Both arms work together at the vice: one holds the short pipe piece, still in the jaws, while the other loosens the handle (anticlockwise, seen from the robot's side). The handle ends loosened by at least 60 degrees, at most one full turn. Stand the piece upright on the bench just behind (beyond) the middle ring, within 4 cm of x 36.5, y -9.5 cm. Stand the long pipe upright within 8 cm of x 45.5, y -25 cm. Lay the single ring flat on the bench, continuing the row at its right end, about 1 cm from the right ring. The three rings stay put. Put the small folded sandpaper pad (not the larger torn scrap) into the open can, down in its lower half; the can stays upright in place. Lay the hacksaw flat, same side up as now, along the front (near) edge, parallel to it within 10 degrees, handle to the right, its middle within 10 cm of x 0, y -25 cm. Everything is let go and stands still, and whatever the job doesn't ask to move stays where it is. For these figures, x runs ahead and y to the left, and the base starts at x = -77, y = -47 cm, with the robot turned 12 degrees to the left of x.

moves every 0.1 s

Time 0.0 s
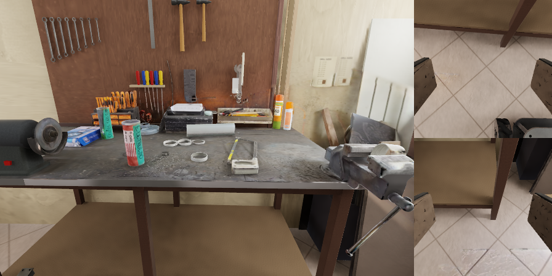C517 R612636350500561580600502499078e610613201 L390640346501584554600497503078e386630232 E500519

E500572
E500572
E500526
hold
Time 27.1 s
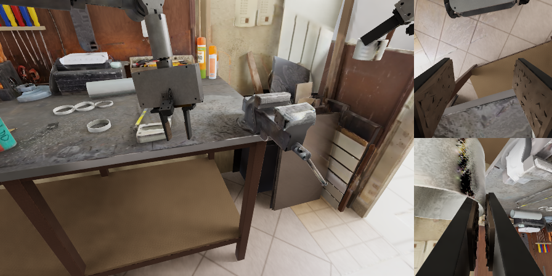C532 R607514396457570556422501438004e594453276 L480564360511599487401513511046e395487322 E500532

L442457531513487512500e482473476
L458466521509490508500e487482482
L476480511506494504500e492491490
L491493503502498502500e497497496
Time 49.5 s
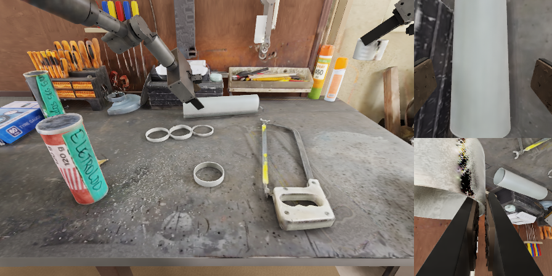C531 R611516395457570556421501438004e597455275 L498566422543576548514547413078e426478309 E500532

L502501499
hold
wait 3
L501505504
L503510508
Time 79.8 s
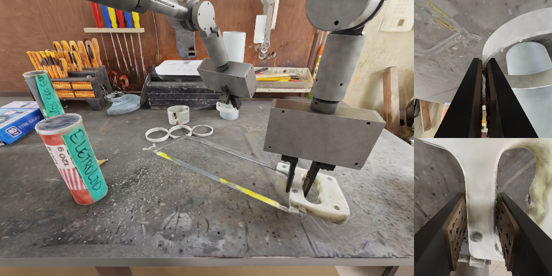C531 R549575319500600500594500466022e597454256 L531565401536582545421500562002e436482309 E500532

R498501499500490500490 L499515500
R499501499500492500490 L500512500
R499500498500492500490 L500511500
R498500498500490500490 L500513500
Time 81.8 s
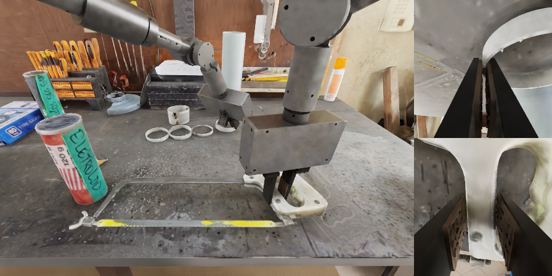C531 R537578317500600500598500520022e596455265 L531583401536582545421500562002e438486312 E500532

R498513499
R500515499 L500502500
R500515500 L500502500
R500512500 L500502500
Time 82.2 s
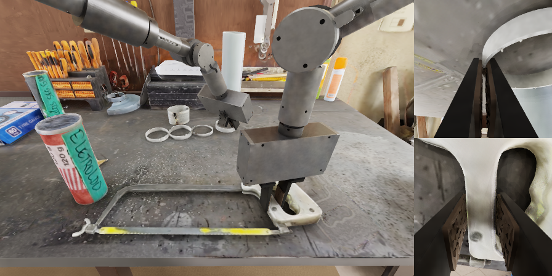C531 R537584317500600500598500520022e593456267 L531583401536582545421500561002e438487312 E500532

R500506499500499500515 L500501500500500500517
R500502499500499500515 L500500500500500500517
R500501500499500500506 L500501500500500500506
hold
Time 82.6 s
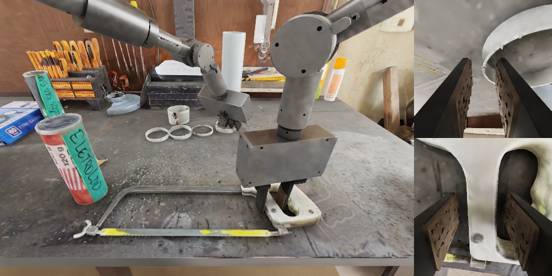C531 R537585317499600500598500520036e593456267 L531583401536582545421500562018e438487312 E500532

hold
hold
R500495500 L500494500
R499490500 L500488500
R499488500 L500487500
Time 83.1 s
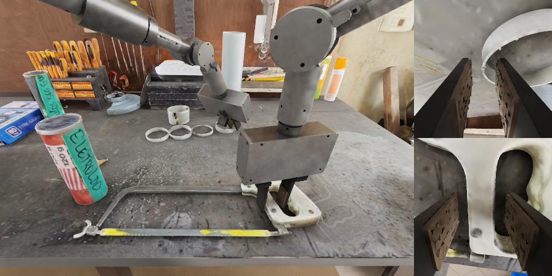C531 R537583317500600500598500520036e593456267 L530582400535582545421500561018e438486312 E500532

R500489500 L500489500
R500489500500500500509 L500490500501500500519
R500487500500500500509 L500491500500500500519
R500487500 L500492500
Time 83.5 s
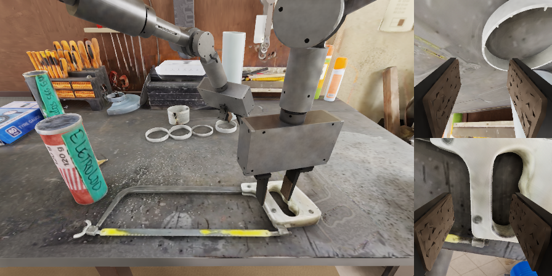C531 R537577317501600500598499520045e596455265 L530577400535582545421500561037e437484310 E500532

R500489500500500500512 L500491500500500500516
R500490500500500500512 L500488500500501500516
R500490500500500500516 L500487500500501500520
R499490501500500500513 L500488500500500500516
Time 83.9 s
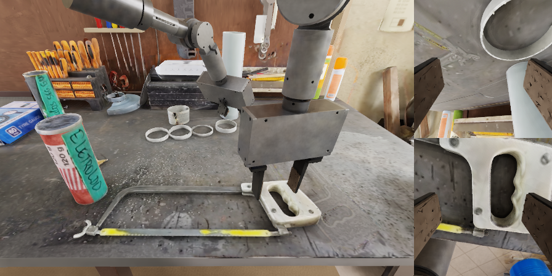C531 R537573317501600501598499520069e598455263 L530573400535582545421500562067e436484310 E500532

R499492500500500500510 L501490500501500500513
R500493500500500501507 L501492500500500500509
R500496500 L500496499
R500499500
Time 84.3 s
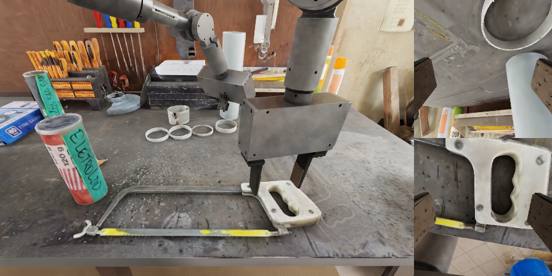C531 R537570317500600501598500520077e599455263 L530570401535582545421500561078e436483309 E500532

hold
hold
hold
hold
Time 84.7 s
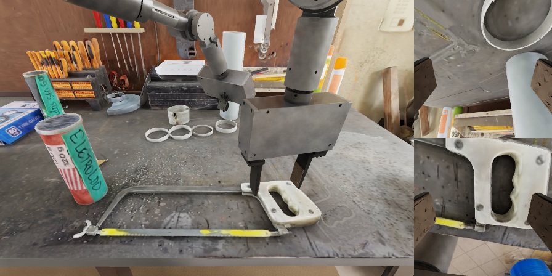C531 R537570317500600501598500520077e599455263 L530570401535582545421500561078e436483309 E500532

hold
hold
hold
hold
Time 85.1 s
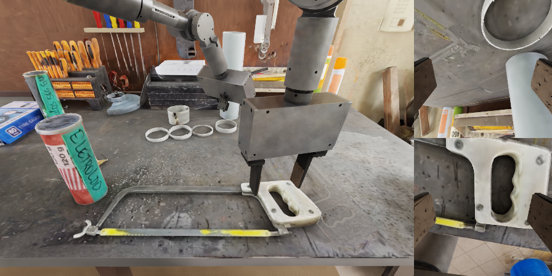C531 R537570317500600501598500520077e599455263 L530570401535582545421500561078e436483309 E500532

hold
hold
hold
hold
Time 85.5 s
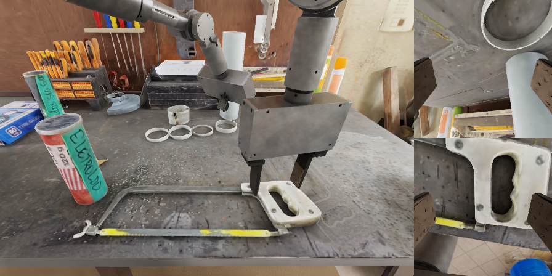C531 R537570317500600501598500520077e599455263 L530570401535582545421500561078e436483309 E500532

done
